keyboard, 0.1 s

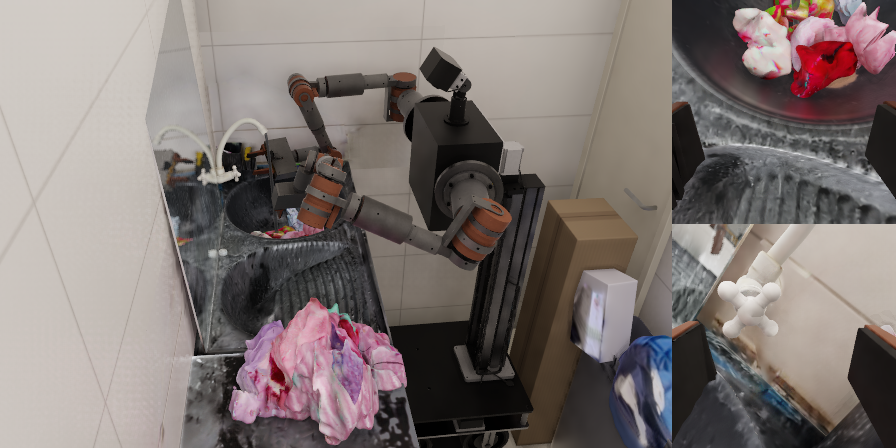R -294 1013 1863, -89 -5 -45, -34 -57 74, 61. L -139 1021 1561, -24 87 42, 94 10 33, 72. Camera 1103, 0 56 83, 100 0 0

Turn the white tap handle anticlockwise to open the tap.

R> a12 f2 s11 i1 q5
